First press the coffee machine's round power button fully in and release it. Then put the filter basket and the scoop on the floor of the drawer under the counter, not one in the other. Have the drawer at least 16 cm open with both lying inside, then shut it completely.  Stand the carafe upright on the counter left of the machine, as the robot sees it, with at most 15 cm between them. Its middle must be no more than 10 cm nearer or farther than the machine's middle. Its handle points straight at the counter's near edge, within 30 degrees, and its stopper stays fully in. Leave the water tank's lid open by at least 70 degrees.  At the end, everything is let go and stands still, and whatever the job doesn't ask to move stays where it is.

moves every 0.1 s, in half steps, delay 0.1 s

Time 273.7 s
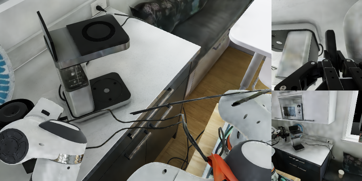C550 R433681367493575566403511478018e554628293

R511492506531566510490
R511490506532564508490
R511490506532562508490
R508490511530556507490
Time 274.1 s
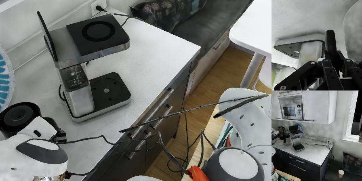C550 R435687362511571570401511504018e546637295

R508492515530548507490
R504490522528536508490
R504488527526528507490
R507484526521522507490
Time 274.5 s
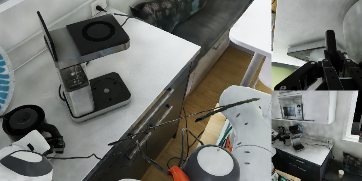C550 R435693360522567570403510521018e539642300

R511480526520520506490e482498517
R513484527516518504490e485494515
R512488529514516503490
R512492529512516502490
